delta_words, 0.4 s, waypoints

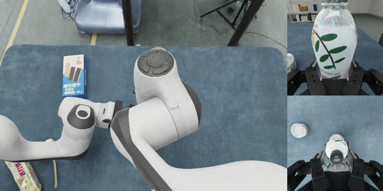R 20 647 208, 0 100 0, -23 1 -97, 51. L 9 785 209, 93 35 -13, -13 -1 -99, 61. Camera 867, -1 92 40, 100 1 0

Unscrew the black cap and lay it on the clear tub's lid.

R left 3 down 6 away 2 tipaway 0 L right 4 down 17 away 2 tipaway 0 close 39
